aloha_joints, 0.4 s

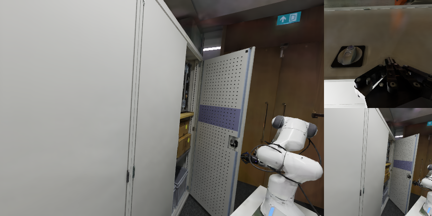R joints -89 45 15 -114 76 96 116, 393 -412 156, 92 39 -1, -2 3 -100, 0. Camera -131 963 686, 81 -58 -8, -58 -81 7
[-1.546, 0.777, 0.265, -1.996, 1.321, 1.672, 2.022, 0.00]

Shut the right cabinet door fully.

[-1.497, 0.714, 0.300, -2.102, 1.236, 1.653, 1.963, 0.00]
